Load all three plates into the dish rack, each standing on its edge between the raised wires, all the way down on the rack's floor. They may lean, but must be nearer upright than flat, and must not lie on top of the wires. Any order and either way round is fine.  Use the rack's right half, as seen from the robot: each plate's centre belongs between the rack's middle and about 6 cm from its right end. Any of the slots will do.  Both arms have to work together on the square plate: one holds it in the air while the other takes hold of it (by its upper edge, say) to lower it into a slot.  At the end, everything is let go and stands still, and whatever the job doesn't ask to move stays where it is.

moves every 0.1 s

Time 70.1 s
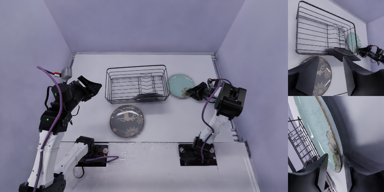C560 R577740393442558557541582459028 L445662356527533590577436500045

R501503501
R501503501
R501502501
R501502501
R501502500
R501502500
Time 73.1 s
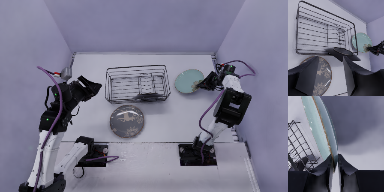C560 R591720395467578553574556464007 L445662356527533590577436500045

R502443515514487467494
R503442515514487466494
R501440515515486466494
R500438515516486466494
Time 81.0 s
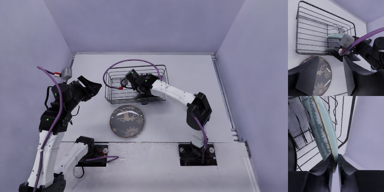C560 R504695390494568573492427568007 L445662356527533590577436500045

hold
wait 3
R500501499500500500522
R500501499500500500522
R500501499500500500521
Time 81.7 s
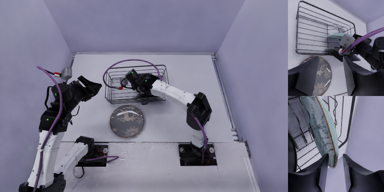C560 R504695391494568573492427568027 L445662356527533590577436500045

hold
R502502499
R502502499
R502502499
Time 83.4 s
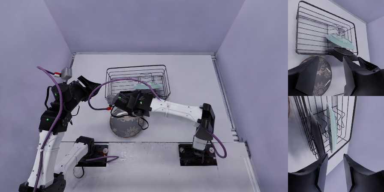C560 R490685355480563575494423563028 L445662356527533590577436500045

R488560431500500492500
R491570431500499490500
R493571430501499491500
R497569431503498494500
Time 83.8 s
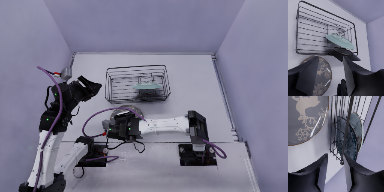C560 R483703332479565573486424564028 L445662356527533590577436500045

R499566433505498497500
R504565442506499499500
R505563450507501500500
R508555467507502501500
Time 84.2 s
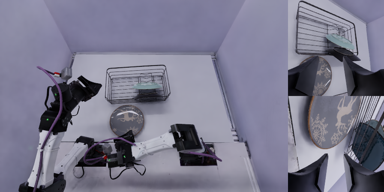C560 R482719314477564573481423561028 L445662356527533590577436500045

R511547480507504500500
R511530493506504499500
R509515500505503499500
R508507502504502499500
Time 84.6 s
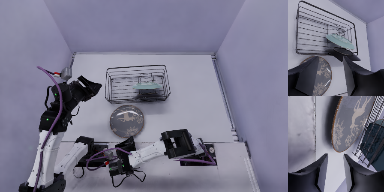C560 R482730309478562576484421560028 L445662356527533590577436500045

R508503502504501498500
R509503502504500497500
R510503503504500496500
R509503502504500496500
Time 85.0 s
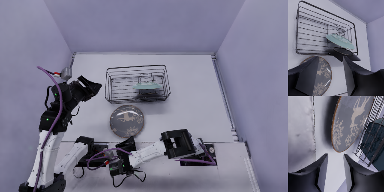C560 R483731309478560577485420559028 L445662356527533590577436500045

R506502501503500497500
R504502500502500497500
R504502500501500497500
R503502501
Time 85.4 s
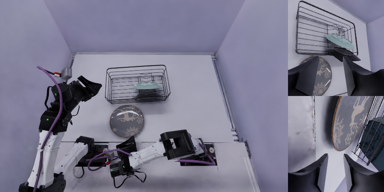C560 R484731309479559578484419557028 L445662356527533590577436500045

hold
hold
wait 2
R490505500
R481510501499500502500
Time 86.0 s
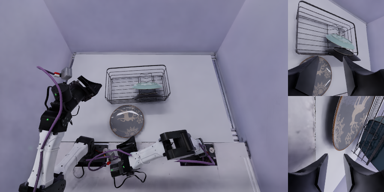C560 R484732309480559578482419557028 L445662356527533590577436500045

R481509501
R481508508498499503500
R483504512498499504500
R483504516498499504500
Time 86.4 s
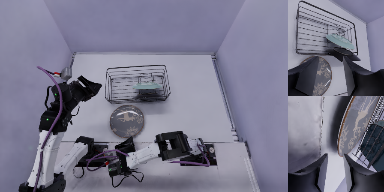C560 R482735310480559578482419556028 L445662356527533590577436500045

R487506516499500503500
R490506513
R492507511
R493506511
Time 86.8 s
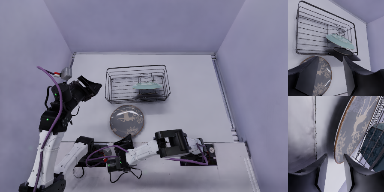C560 R479736314479559578484419557028 L445662356527533590577436500045

R494505512
R494505513
R494504512
R495504508
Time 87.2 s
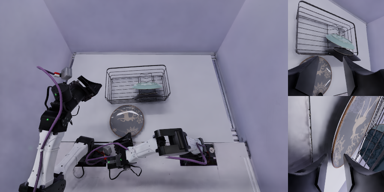C560 R478737317479559578484419557028 L445662356527533590577436500045

R495503505
R496503503
R497503503
R497503503
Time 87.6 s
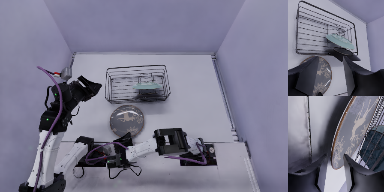C560 R478737317478559578484419556028 L445662356527533590577436500045

R498502503
R499502502
hold
hold
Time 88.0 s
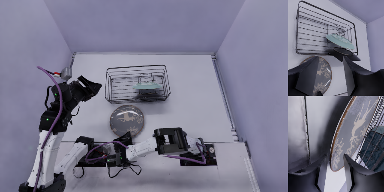C560 R477738318478559578484419556028 L445662356527533590577436500045

hold
hold
R500503500
R499505502
R499505502
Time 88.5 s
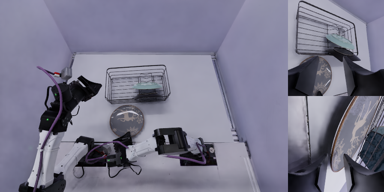C560 R477738318478559578484419557028 L445662356527533590577436500045

R499504502
R500502501
hold
hold
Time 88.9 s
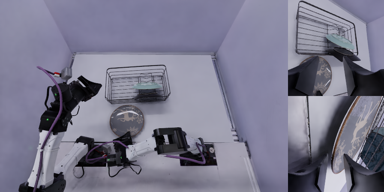C560 R477739318478559578484419557028 L445662356527533590577436500045

hold
hold
R500500500499500500472
R500500500500500500472
R500500500500500500480
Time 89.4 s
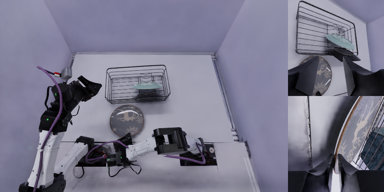C560 R477739318478560577484420557008 L445662356527533590577436500045

R500499500500500500493
R500499500500500500493
R500499500500500500493
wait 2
R500490498501500500493
R501480497502500501493
R501466494503500502493
R501452493503501503493
R503439489499502505493
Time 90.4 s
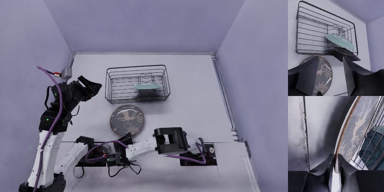C560 R478736318480560578482420557006 L445662356527533590577436500045

R503430484494502509494
R506428480486504513495
R508427479480505516500
R508424483478509519500
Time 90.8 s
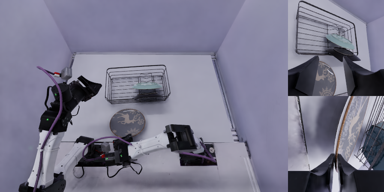C560 R480724312478571567489430570005 L445662356527533590577436500045

R509424486476511521496
R509427490475514522496
R510431493474516522496
R509433497475518523496
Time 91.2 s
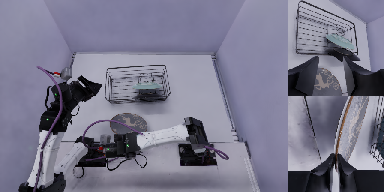C560 R482711309474582551505448585005 L445662356527533590577436500045

R507433497475519524496
R503433498476520527496
R500432500476520528496
R498432503477521530496
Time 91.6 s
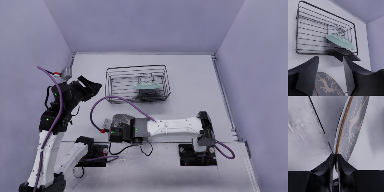C560 R485697309467588535532476592005 L445662356527533590577436500045

R495431506478522530496
R492430510480523532496
R490429512481524533496
R488429516482525534496
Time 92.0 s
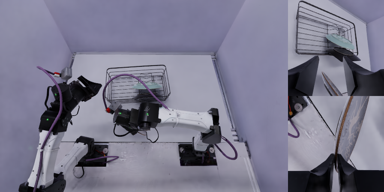C560 R485686313458587527555501583005 L445662356527533590577436500045

R487428520483526535496
R485427524485527536496
R484426528487527536496
R483425532489528538496
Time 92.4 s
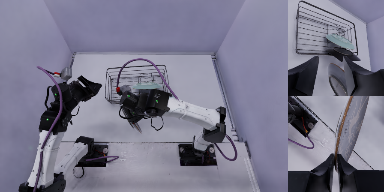C560 R484677322451583527574523563005 L445662356527533590577436500045

R482423536490529539496
R483424541492530540496
R484422544494530541496
R485423547496531541496
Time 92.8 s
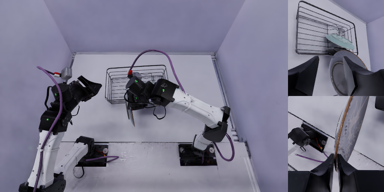C560 R484671334448577535584541535005 L445662356527533590577436500045

R487422550498531541496
R490424553499532541496
R493425556501533540496
R497428559503534539496
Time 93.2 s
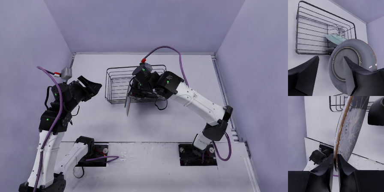C560 R485666349448571547582557504005 L445662356527533590577436500045

R500431561504535538496
R505438562505536536496
R508444563505537534496
R512453563505538532496
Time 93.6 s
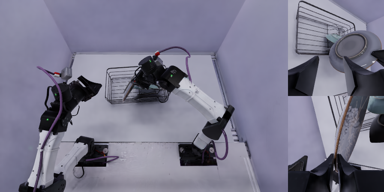C560 R489663365455566561569569476005 L445662356527533590577436500045

R515459563505538531496
R517467562505539529496
R519473561506539528496
R520478558506538525496
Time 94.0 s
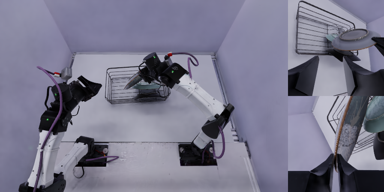C560 R498666379471565570548573452005 L445662356527533590577436500045

R521482555507537524496
R520482550508534522496
R519482545509532520496
R514476537511526518496
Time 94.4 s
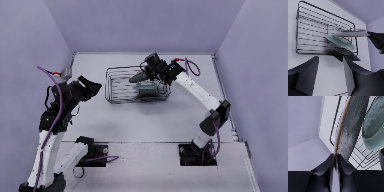C560 R505674390488567573527573437005 L445662356527533590577436500045

R510473531512522516496
R505469524513516514495
R503469522513513512495
R501469521513510510495
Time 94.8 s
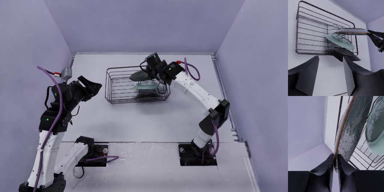C560 R507674391492567574517574435005 L445662356527533590577436500045

R501469520513509509495
R500469520513508509495
R500469520513508509495
R500470519513507509495
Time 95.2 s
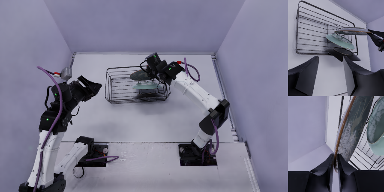C560 R508674392493567574515574435006 L445662356527533590577436500045

R499470517512506508495
R495474511510503507495
R493479504507500506495
R493483501505498505495
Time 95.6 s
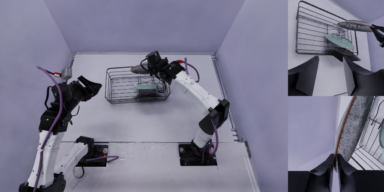C560 R509670397497560580507580441006 L445662356527533590577436500045

R494487499503498503495
R496490497502498502495
R497493496
R498493496
R498493496
R498494496
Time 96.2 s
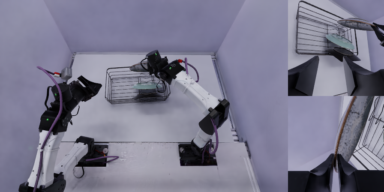C560 R508668398496558581506581442006 L445662356527533590577436500045

R498494496
R498496496
R499497497
R500498498
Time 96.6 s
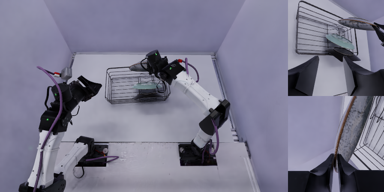C560 R508667397495557582506582443006 L445662356527533590577436500045

hold
hold
R499502500
R499503500
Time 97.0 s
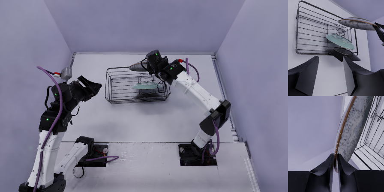C560 R508666397494557582506582443006 L445662356527533590577436500045

R500503500
R500502500
R500502500
R500502500
R500502500
R497513498501500500495
R494523495502500500495
R492534495503500500495
R493540497503501500495
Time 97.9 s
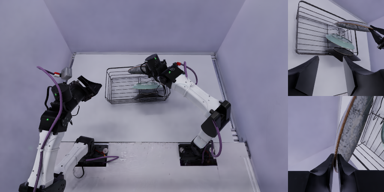C560 R506673395492557582507582443006 L445662356527533590577436500045

R496538503504503500495
R500533509505504501495
R502529510505504502495
R502528509504504502495
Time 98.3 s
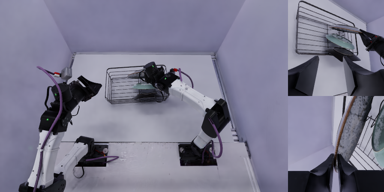C560 R504684395492557582508582443005 L445662356527533590577436500045

R503519508504504501495
R504518508503504501495
R505519509503504500495
R505522509502504500495
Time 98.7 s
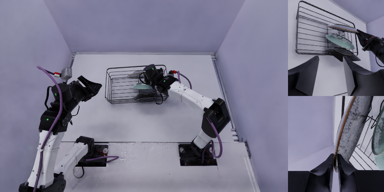C560 R503687396490555583506584445005 L445662356527533590577436500045

R506524509500504499495
R507524510499504498495
R506524511498504498495
R505526510498503498495
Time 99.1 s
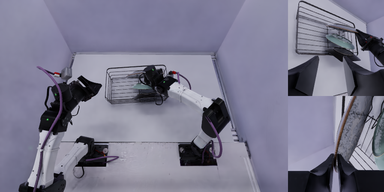C560 R503687396490554584505584446005 L445662356527533590577436500045

R506529511496503497495
R505529512495503497495
R505530512494503497495
R503527510495502497495
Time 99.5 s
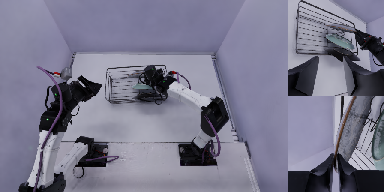C560 R503689398491555583505584446005 L445662356527533590577436500045

R503527509495502497495
R504527508495502497495
R504527508495502497495
R504527508495502497495
R504527508495502497495
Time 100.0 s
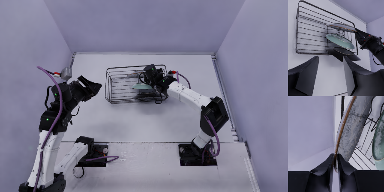C560 R503689399491554583504584446006 L445662356527533590577436500045

R504527507495502497495
R505527504495501496495
R506526500494501495495
R506526498493501495495
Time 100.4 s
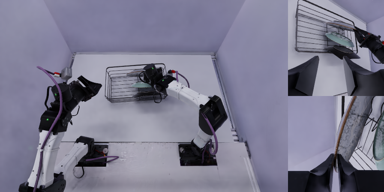C560 R502689401490553584503585447006 L445662356527533590577436500045

R506526498493501495495
R506525497494501495495
R506525496493501494495
R506524495494500494495
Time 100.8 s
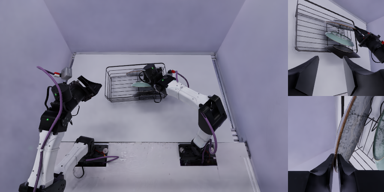C560 R502689401490553584501585447006 L445662356527533590577436500045

R507524495493500494495
R507524494494500494495
R507523494494500494495
R506522494494500494495
R506522494494500494495
R507522494494500494495
R507522494494500494495
R507522494494500493495
R506522494494500493495
R507522494494500493495
R507522494494500493495
R507522494494499493495
R507522494494499493495
R506521494494499494495
R506521494494499494495
R506521494494499494495
R506521494494499494495
R506521494494499494495
R506520494494499494495
R506521494494499494495
R506520494495499494495
R506520494495499494495
R506520494495499494495
R506521494494499493495
R500500500500500500495
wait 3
R500493497
R501486495
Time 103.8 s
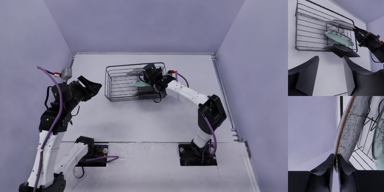C560 R502690402491554584501584446005 L445662356527533590577436500045

R501479493
R500471492
R496453495506500506495
R493452495507498507495
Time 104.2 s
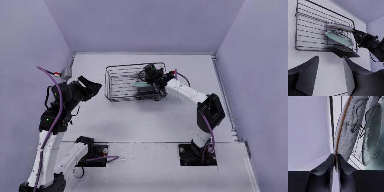C560 R506694401497560580505580440005 L445662356527533590577436500045

R491454495508498508495
R490455495509498508495
R490455495509498508495
R490455495509498508495
R491456495508498508495
